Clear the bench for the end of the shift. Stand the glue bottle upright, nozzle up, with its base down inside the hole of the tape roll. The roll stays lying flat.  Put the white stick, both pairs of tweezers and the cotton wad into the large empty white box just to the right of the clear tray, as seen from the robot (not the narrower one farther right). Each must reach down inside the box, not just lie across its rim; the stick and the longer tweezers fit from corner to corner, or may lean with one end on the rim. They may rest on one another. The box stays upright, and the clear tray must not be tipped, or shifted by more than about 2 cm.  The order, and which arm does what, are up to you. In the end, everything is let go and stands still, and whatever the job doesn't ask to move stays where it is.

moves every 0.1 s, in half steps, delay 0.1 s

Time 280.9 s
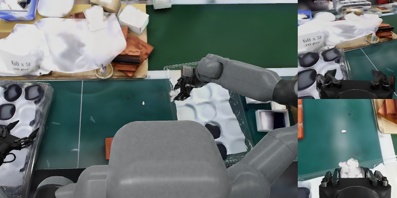C571 R534794360466594502505500600048e615670306 L384769320530556577594498465090e416747196

R638496529500530500490
R639496527500528500490
R638496529500528500490
R638496529500530500490
R638496529502530500490
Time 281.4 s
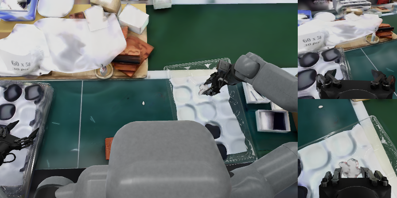C571 R568793367468594510529500596048e626670291 L384769320530556577594498465090e416747196

R637496527502528500490
R639498525500528500490
R639498527500528500490
R639496527500528500490
R639498525498528500490
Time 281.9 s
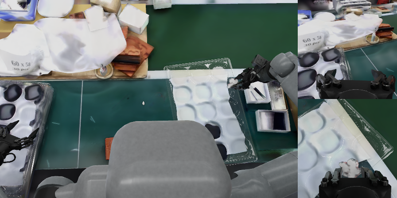C571 R602792374471594518551499586048e630672282 L384769320530556577594498465090e416747196

R631508522498528500490
R621514522500528498490
R577534513500516498490
R540550509
R514558503
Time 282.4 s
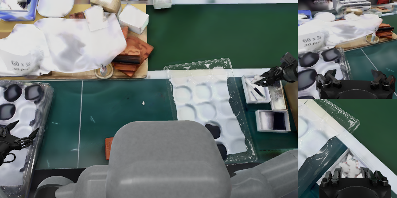C571 R629796379475594524567499574048e630675284 L384769320530556577594498465090e416747196

R504554500
R498532500
R496512500
R498500504
R496498504
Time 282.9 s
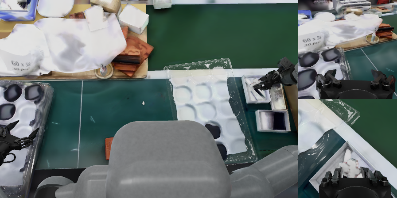C571 R630805379475594523567500574048e627679289 L384769320530556577594498465090e416747196

R496498504
R498498504
hold
hold
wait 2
R500500500500502500517
